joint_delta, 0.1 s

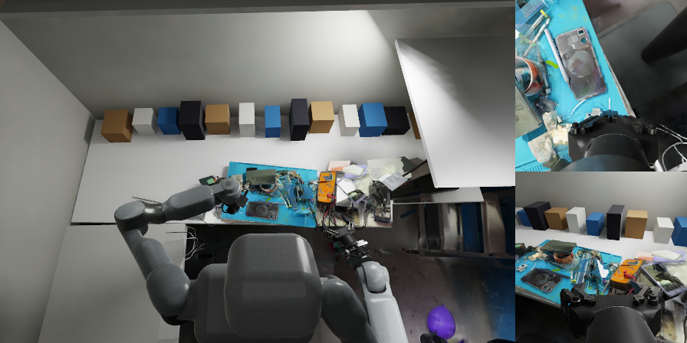R joints 42 -61 -106 139 42 -19 -18, 295 -324 206, 79 24 -57, 28 -96 -2, 89. L joints -3 -51 60 -104 14 37 74, 368 86 74, -3 -8 -100, -88 47 -1, 1. Camera 26 -20 1382, 39 0 -92, -2 -100 -1

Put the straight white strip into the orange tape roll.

L481499523500476502482499
